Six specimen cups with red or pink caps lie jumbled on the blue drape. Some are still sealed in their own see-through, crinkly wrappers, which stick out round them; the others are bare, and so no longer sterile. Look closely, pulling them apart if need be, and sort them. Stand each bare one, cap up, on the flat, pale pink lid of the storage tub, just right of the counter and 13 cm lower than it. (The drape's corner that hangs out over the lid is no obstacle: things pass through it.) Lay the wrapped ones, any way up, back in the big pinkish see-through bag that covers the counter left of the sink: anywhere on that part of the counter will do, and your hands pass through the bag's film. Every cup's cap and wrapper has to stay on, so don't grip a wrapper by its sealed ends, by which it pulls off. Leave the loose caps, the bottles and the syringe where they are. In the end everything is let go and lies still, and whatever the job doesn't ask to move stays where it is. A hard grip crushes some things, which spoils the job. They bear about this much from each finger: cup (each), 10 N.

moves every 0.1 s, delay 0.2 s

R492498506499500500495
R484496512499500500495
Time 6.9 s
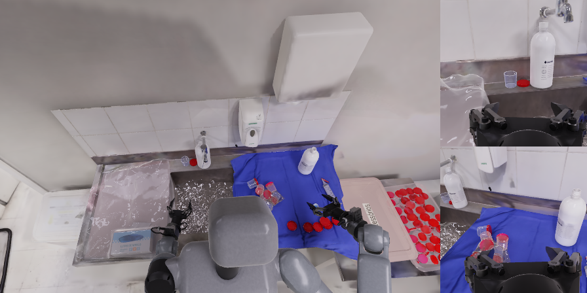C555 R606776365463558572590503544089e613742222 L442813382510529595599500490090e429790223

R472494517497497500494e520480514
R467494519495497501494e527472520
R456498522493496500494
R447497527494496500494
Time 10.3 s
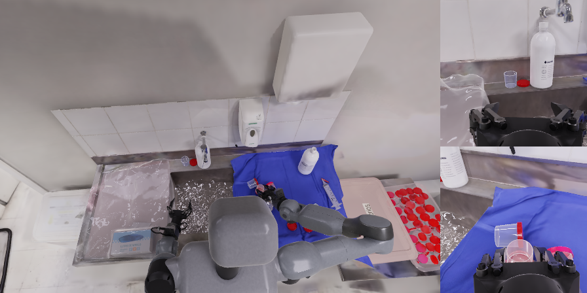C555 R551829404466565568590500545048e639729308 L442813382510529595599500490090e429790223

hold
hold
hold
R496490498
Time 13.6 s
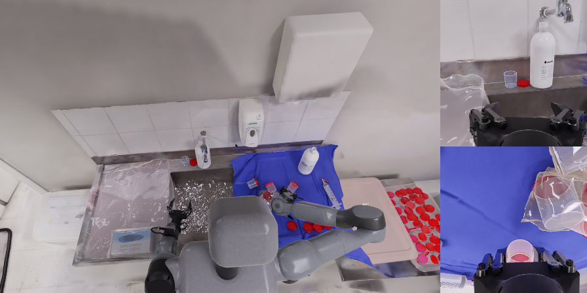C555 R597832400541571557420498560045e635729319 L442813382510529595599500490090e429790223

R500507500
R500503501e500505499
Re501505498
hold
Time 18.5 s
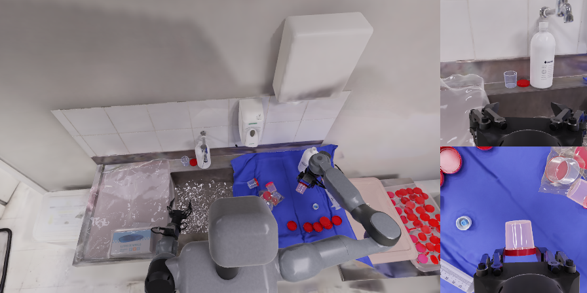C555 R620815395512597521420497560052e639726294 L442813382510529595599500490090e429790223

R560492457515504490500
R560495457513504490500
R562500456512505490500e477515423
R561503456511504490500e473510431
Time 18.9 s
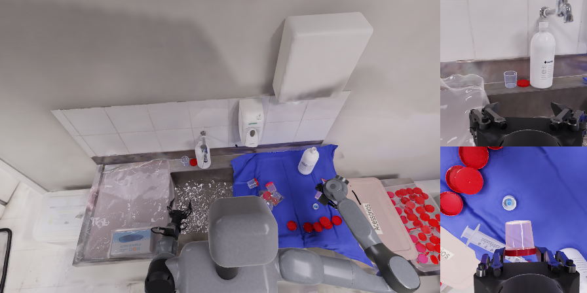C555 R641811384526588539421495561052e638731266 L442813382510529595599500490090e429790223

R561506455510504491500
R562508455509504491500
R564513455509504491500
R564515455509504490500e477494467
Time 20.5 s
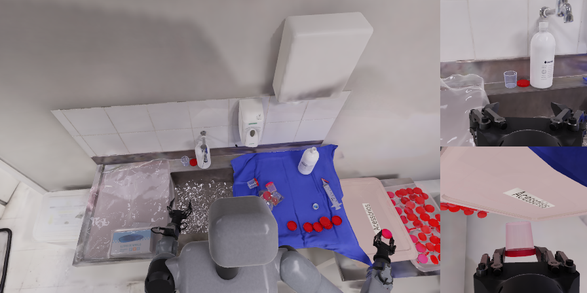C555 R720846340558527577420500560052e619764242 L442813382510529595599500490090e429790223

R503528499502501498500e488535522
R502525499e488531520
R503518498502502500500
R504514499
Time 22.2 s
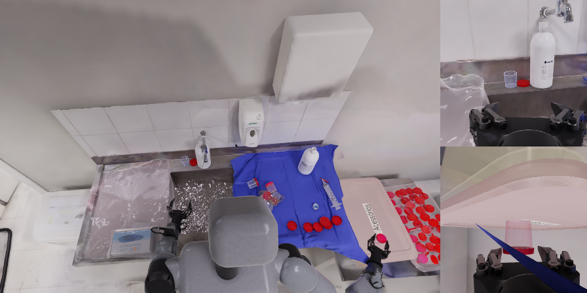C555 R721860339559523577421500561067e615779253 L442813382510529595599500490090e429790223

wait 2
R497491496500500501500
R494482492500500502500
R490473489500498507500
R487468489500496512500
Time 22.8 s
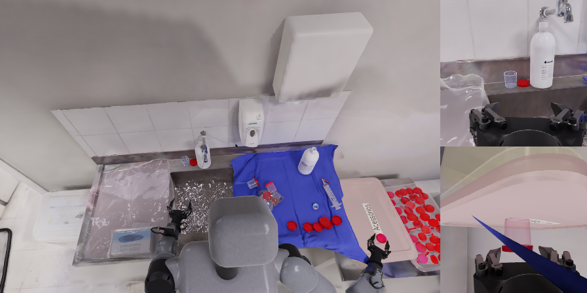C555 R719855338558525577421497561068e615773247 L442813382510529595599500490090e429790223

R484458497500492518500
R482453506501489523500e512449475
R479445521501487523500e517449488
R475444530501487523500
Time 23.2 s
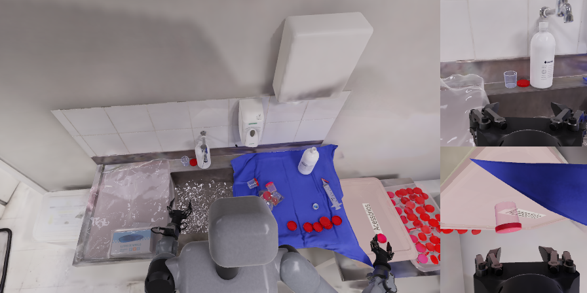C555 R713844336543538582419476554068e618760237 L442813382510529595599500490090e429790223

R465449539500488521500
R459455543499490519500
R450465547497493517500
R447471547496495515500e508472503
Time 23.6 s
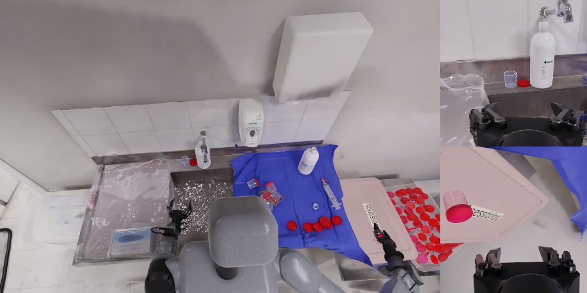C555 R699825349516548586425449542068e623744235 L442813382510529595599500490090e429790223

R439476548495496514500e508475504
R438483545493497513500
R434486544492497511500
R435487543491498510500
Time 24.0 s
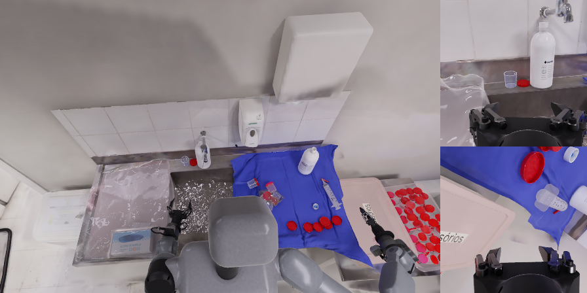C555 R674816367502559581437438547068e627734237 L442813382510529595599500490090e429790223

R433489542491498510500e516479521
R432491541491497509500e519477528
R429498537488496509500
R429497537487497509500
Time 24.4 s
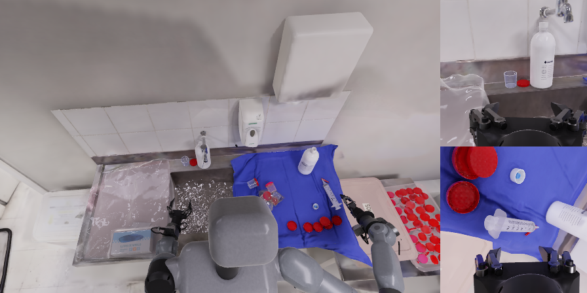C555 R653812380494568573446436555068e631730243 L442813382510529595599500490090e429790223

R427496537487497508500
R425496537487496508500
R424499535486495509500
R424500534485494509500
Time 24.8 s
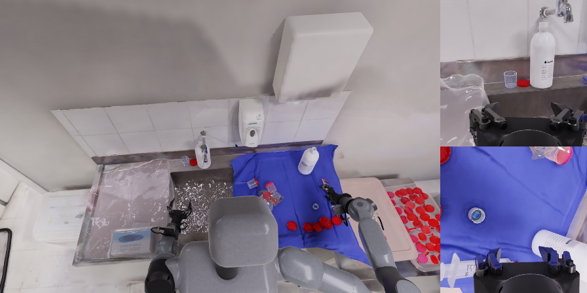C555 R626812392485580558453442567068e637727260 L442813382510529595599500490090e429790223

R424500533484494509500
R425500533484495509500
R424501533482495509500
R424503531481494510500
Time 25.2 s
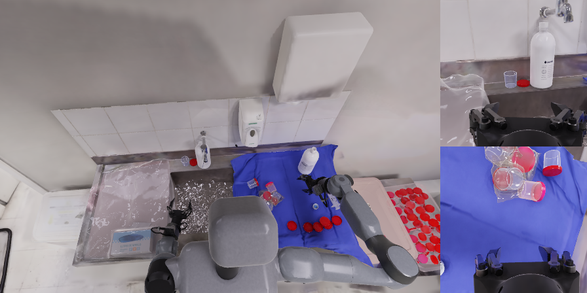C555 R598813402471588537458454578068e640726288 L442813382510529595599500490090e429790223

R426503531480494511500
R430505527478495511500
R442508521478496510500
R453511516479497510500
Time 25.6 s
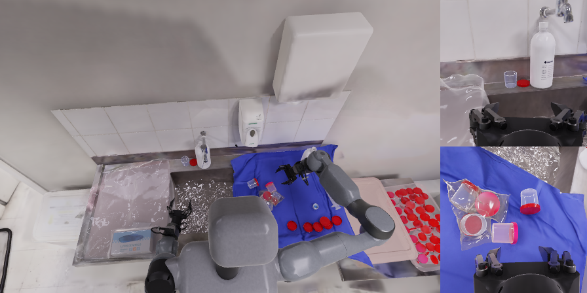C555 R570814412455589508460472587068e633726320 L442813382510529595599500490090e429790223

R469515509484498507500
R478517504489498504500
R488511500494499502500
R494505500
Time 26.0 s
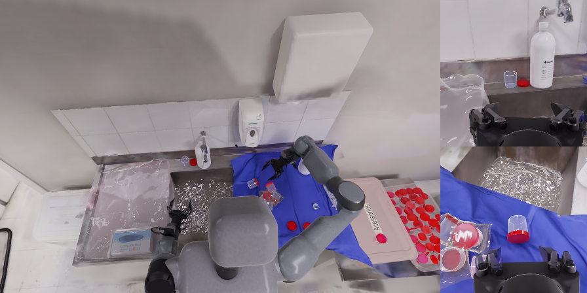C555 R556818416446583485459490591068e621728340 L442813382510529595599500490090e429790223

R498502499
R498501499
R498501499
R498501499
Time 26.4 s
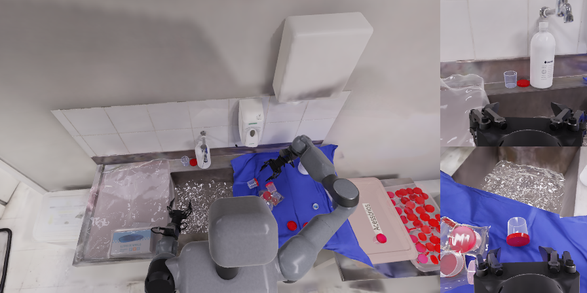C555 R556819416446583484459490591068e619730343 L442813382510529595599500490090e429790223

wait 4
R494509498500500501500
R489517497500500502500
R484525495499499502495
R482528494498499502495
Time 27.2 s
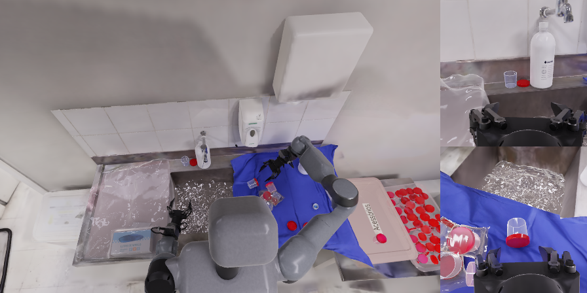C555 R553823415444582484459490591067e618732344 L442813382510529595599500490090e429790223

R483526494498500502494
R486522494499500501494e493501507
R490516496500500500494e495497506
R493511497500499499494
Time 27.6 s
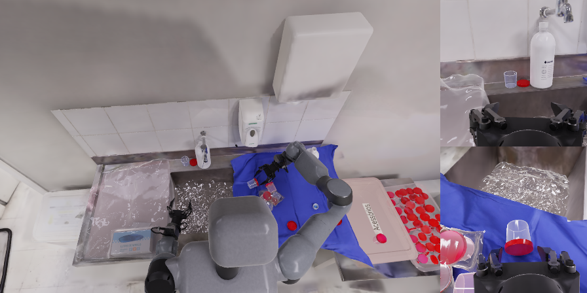C555 R547832413443580483459490591060e616734346 L442813382510529595599500490090e429790223

R495504500500500500494
R498502500500500500494
R500501500500500500494
hold
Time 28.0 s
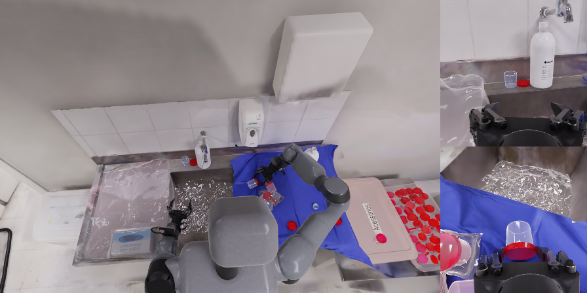C555 R545834412443580482459491591053e615734347 L442813382510529595599500490090e429790223

hold
hold
R503491500
R506481499501500499500
R510470500505501498500
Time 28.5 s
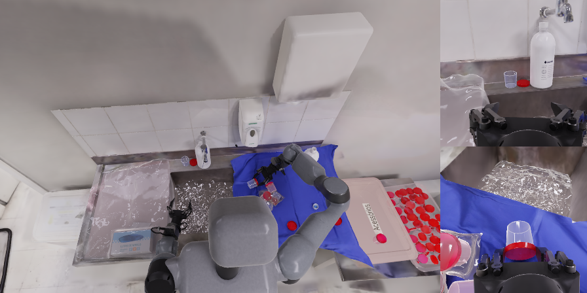C555 R545834412443580482459491591052e616733346 L442813382510529595599500490090e429790223

R514464500508501497500
R525464497513501495500
R535467495518502493500
R550472487521503491500
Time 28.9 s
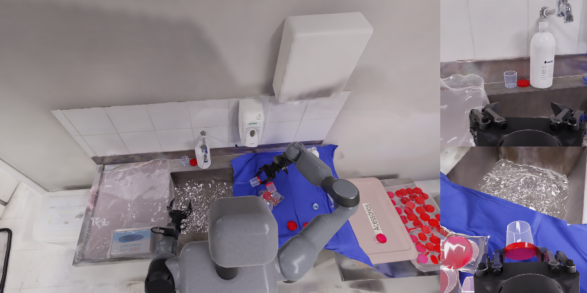C555 R551822412448585491458484589052e624728336 L442813382510529595599500490090e429790223

R561478482523504490500
R569484478522504491500
R571488477520504491500
R573491478517504491500
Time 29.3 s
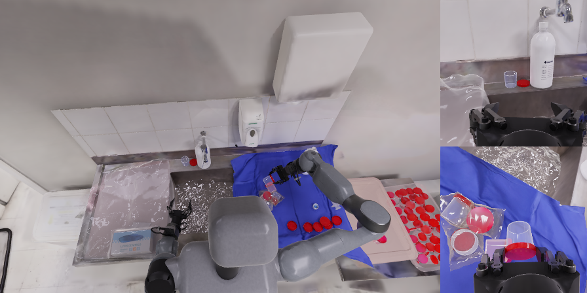C555 R577814407462589524456460580052e638725306 L442813382510529595599500490090e429790223

R573491478515504492500
R574491481514503493500
R575492481513502493500
R577493482510502493500
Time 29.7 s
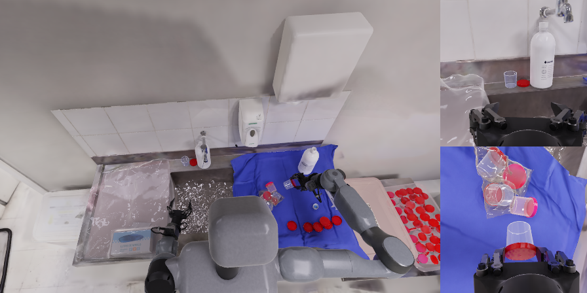C555 R605811400472586543451448571052e641728280 L442813382510529595599500490090e429790223

R578493483508502493500
R576493486507501492500
R573494486506500492500
R566496488505500493500
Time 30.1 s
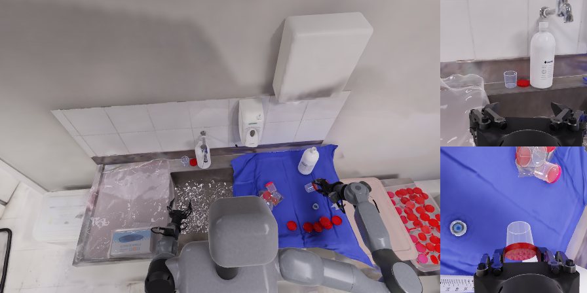C555 R630810395479583552446446565052e640730266 L442813382510529595599500490090e429790223

R561497489504501494500
R560500489503500493500
R562503489503499493500
R566510485501499490500e504470513
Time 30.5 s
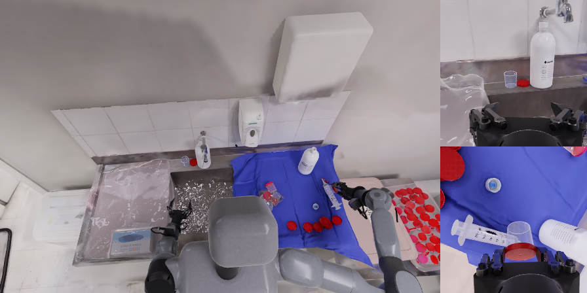C555 R658808391487580558439447559052e639728263 L442813382510529595599500490090e429790223

R569516482499498488500
R569520483500498487500
R570523485501499486500
R567530484500499485500e505495525
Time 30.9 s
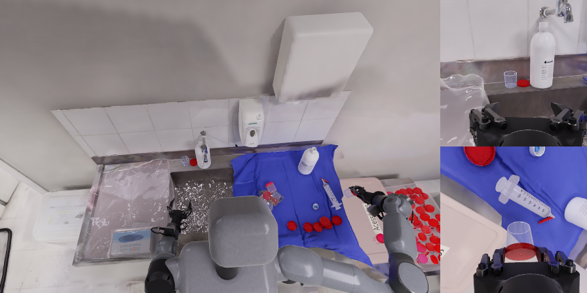C555 R685814387499580560428457555052e640722269 L442813382510529595599500490090e429790223

R565534484500499484500e505496531
R559542482499499483500
R555545483499499482500
R544545486499498482500
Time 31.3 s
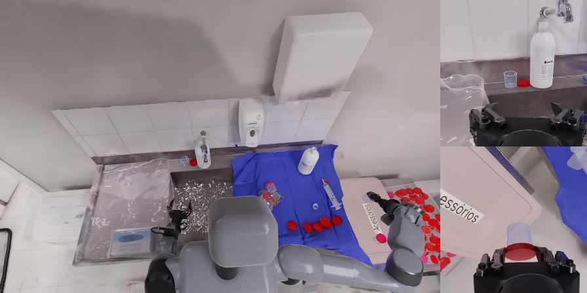C555 R712826382517575564420473553052e641723281 L442813382510529595599500490090e429790223

R536546488498497483500
R522547490498497486500
R514547492497496487500
R503547494496496491500
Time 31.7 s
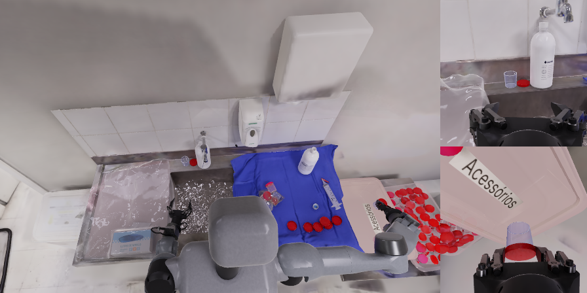C555 R727840380533567567415490552052e640730297 L442813382510529595599500490090e429790223

R499545495496497493500
R497538496498498496500
R496533496498498498500
R498524498
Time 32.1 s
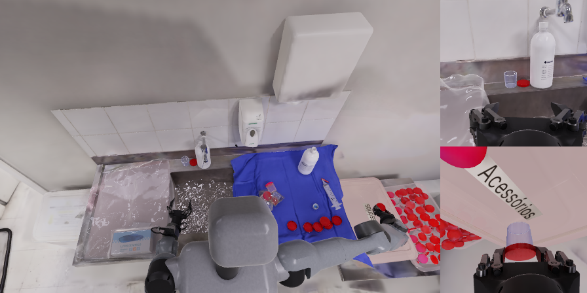C555 R728854379537565566413498550052e637740308 L442813382510529595599500490090e429790223

R498519500
R498511500
R499505500
hold
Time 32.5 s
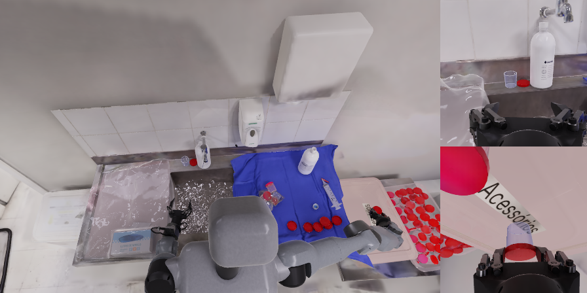C555 R727861378537566566413500549052e634749310 L442813382510529595599500490090e429790223

hold
hold
hold
hold
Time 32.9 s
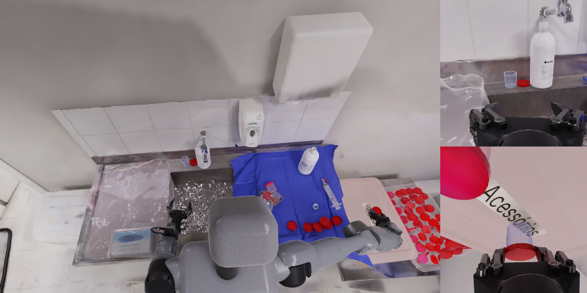C555 R728861378537565566413500549052e634750310 L442813382510529595599500490090e429790223

hold
hold
R500500500500500500517
R500500500500500500517
R500500500500500500513
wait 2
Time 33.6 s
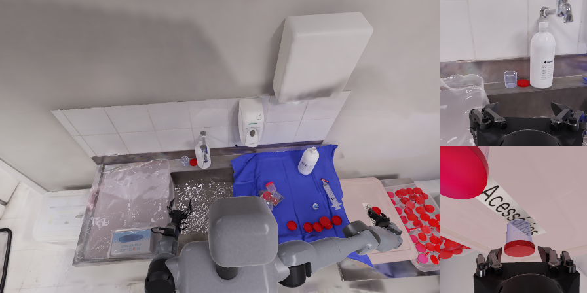C555 R728861378537565566413500549068e634750310 L442813382510529595599500490090e429790223

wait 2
R498491498
R496483495
R499471492500501499500
R499465491500501498500
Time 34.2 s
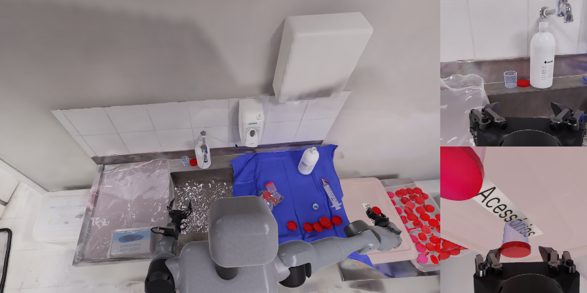C555 R725860378536566566412500547068e636745309 L442813382510529595599500490090e429790223

R495462495501500498500
R492461498501499498500
R484459506500499497500
R478457514501499496500
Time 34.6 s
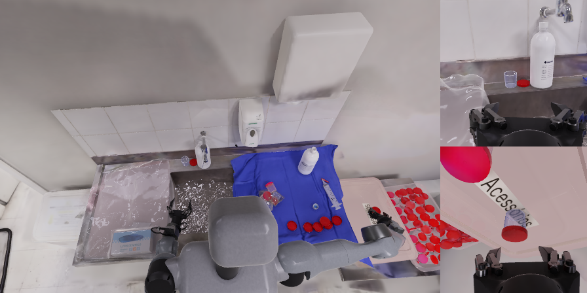C555 R721847375537568563410507544068e640728294 L442813382510529595599500490090e429790223

R466453528502497496500
R459455532499496495500
R450456539498496495500
R444459541497496495500
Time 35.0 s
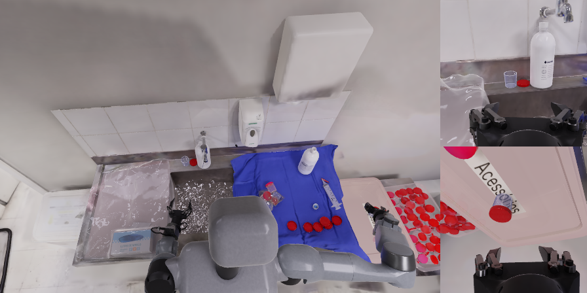C555 R710834382539568563409515540068e641722279 L442813382510529595599500490090e429790223

R439464541497495497500
R437468541496495498500
R435474537494496498500
R430477538494496499500
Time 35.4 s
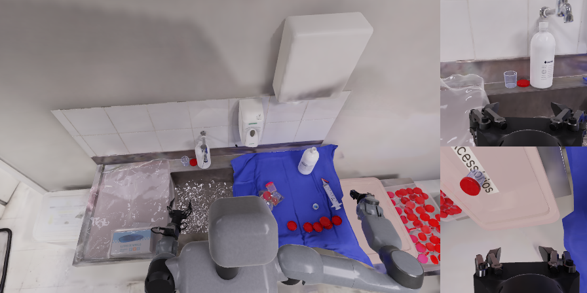C555 R687821395540570559409523534068e641721274 L442813382510529595599500490090e429790223

R425484536494495500500
R424487533493495501500
R423493526492495503500
R421494525492495503500
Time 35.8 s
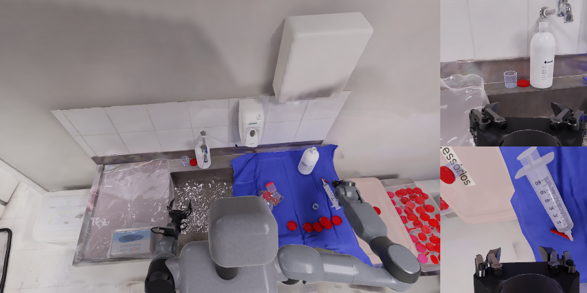C555 R661815406539577551408528528068e641724282 L442813382510529595599500490090e429790223

R422497519491495504500
R421498517492493505500
R427498511493492505500
R430499507493491505500
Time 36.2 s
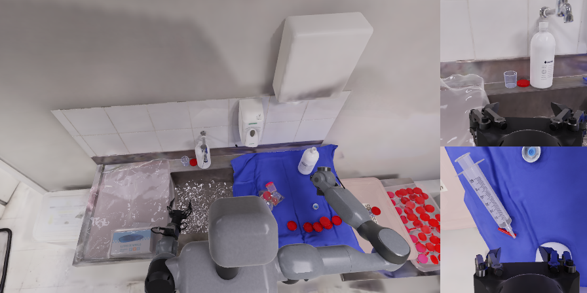C555 R631815411531585542405525519068e641726296 L442813382510529595599500490090e429790223

R432499503494489506500
R432498500495488507500
R433497495495486508500
R433496493495483509500
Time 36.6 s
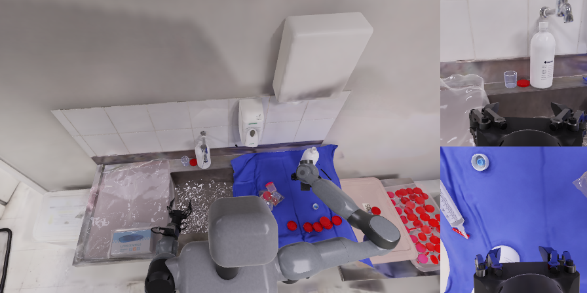C555 R604815410518591537402518504068e639726307 L442813382510529595599500490090e429790223

R440494492496480510500
R443492493497479510500
R457496494497479509500e489453515
R474500498498482506500
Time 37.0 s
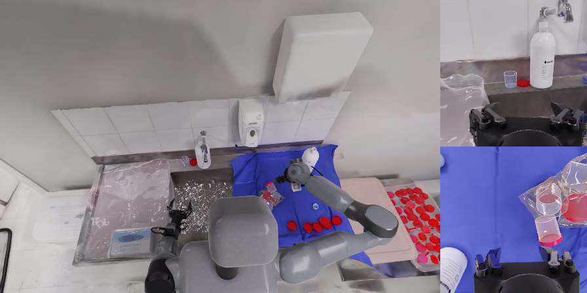C555 R577816406494595531403501478068e636716314 L442813382510529595599500490090e429790223

R491509502499489503500
R495515503499493502500
R499513501498497501500e492487512
R501506499e493487508
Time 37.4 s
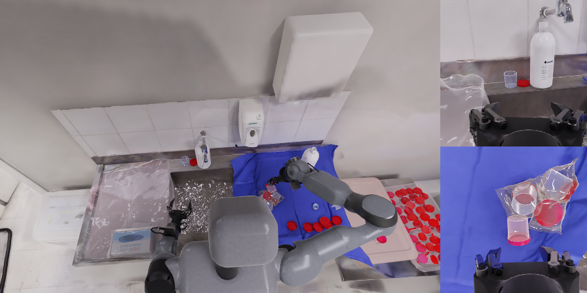C555 R569818406481594527409494459068e633706318 L442813382510529595599500490090e429790223

R503500500
hold
hold
hold
